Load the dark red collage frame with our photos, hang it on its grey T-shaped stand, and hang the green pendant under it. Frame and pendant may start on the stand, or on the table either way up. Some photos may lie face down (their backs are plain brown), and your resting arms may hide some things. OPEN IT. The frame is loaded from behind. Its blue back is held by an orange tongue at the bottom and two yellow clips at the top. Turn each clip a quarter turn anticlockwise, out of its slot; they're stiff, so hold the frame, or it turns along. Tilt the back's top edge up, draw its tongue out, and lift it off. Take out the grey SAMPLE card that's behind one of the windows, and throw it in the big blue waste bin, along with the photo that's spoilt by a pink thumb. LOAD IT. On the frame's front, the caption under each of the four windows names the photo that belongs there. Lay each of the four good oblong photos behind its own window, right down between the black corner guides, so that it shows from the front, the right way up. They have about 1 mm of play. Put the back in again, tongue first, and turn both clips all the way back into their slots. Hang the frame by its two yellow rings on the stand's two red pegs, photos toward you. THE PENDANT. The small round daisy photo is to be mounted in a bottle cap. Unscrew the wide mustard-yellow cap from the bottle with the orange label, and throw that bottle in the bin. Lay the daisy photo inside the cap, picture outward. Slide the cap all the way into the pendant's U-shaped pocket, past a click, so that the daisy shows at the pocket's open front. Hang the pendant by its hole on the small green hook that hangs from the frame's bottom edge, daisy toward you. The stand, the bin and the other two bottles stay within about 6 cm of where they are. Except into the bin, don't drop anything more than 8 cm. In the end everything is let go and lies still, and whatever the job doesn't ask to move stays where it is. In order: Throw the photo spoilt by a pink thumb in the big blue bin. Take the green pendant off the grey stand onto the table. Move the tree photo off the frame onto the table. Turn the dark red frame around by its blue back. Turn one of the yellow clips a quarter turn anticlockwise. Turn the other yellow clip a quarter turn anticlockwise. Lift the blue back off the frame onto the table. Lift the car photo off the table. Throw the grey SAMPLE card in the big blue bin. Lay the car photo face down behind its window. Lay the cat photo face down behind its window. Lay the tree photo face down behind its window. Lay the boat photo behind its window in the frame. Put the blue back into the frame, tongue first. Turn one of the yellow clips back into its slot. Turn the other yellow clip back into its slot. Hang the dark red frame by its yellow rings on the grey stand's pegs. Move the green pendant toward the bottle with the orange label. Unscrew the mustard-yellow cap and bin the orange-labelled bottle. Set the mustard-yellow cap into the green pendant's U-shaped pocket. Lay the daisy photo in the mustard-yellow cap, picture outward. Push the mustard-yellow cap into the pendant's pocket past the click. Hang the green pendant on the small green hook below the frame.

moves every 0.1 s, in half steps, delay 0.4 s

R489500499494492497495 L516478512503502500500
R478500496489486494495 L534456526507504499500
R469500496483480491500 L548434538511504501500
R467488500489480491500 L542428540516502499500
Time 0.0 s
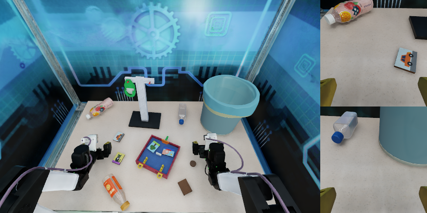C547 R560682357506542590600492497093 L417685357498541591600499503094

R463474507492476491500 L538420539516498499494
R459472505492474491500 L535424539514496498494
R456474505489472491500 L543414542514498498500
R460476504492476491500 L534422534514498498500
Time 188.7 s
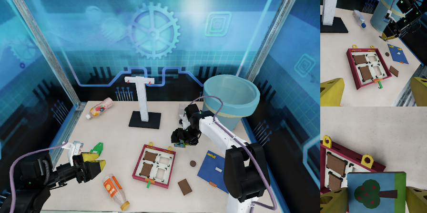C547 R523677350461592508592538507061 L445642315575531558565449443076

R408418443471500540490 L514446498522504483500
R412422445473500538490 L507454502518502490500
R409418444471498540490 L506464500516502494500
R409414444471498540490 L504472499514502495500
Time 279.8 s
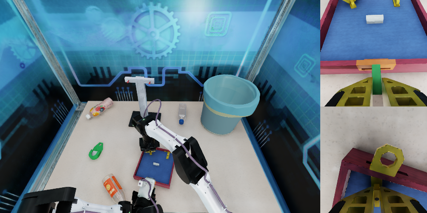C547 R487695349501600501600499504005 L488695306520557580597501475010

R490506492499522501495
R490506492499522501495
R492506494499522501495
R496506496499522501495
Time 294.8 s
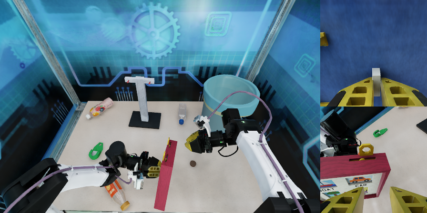C547 R526638329411544513533543584027 L505651307597501476487586450008

R497490503500498508500 L497462503510502491494
R497494503 L500468503509500492494
R500498503 L501472504509500492494
L501476504507498493494
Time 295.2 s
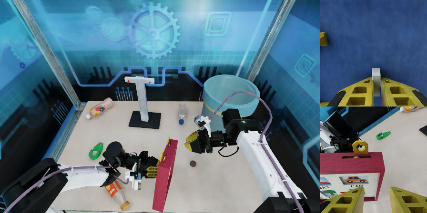C547 R525636328409540511530543586027 L504648305596498472489587453008

L500482503504498496494
L500490503
hold
hold
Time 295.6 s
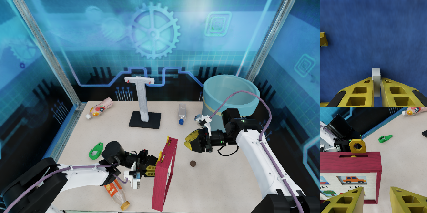C547 R525635328408537511527543586027 L504645305596495471491589456008

L501506501
L501506501
L501506501
L501506501
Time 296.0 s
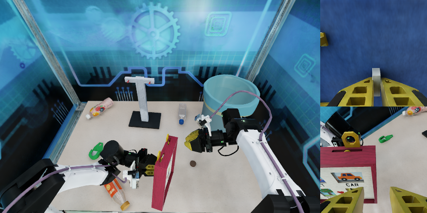C547 R525635328408537511527544586027 L504643305596494471493590457008

L501506501
L501506501
L501506501
L501506501
R485508498503502500500 L501506501
R472512496504502502500 L501504501
R465516494506502503500 L501504501
R463510495508502500500 L501504501
R469502501511502501500
R473500506511502501500
R483500505510502499500
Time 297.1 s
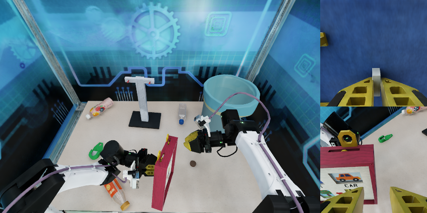C547 R523638328408537510528547584027 L504643305596495471492590457008

R483502505509502498500
R482502500509502498500
R477506499509502498500
R479506498509502498500
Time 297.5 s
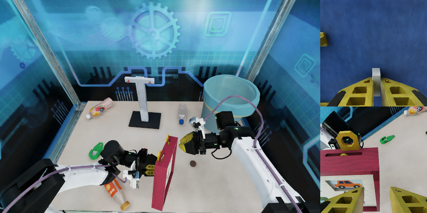C547 R519638328407535511527546584028 L504644305596495471492590457008

R486500499510502496500
R490496501511502498500
R493496498511502498500
R493496498511500498500
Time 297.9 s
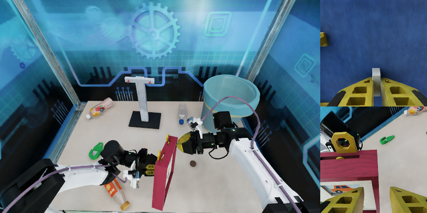C547 R517639328407535511527547584028 L504643305596495471492590457008

R493498495510500496500
R493498495509500498500
R496498496509500498500
R499498499506502500500
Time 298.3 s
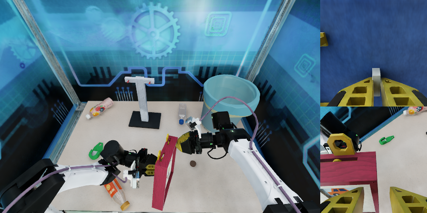C547 R517640329407536511528546584028 L504643305596495472492590457008

hold
hold
R499500501500500500472
R500500500500500500472
